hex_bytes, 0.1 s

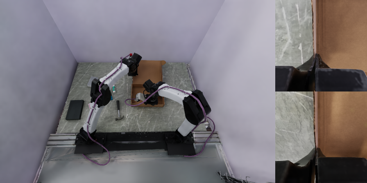R 133 802 368, -17 99 1, 0 -1 100, 2. L -22 728 601, 3 81 58, 100 -2 -2, 2. Camera 855, 2 86 52, 100 -2 0

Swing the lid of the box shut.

8007FF804800800800FFF8028117F67EF8027FFFFF
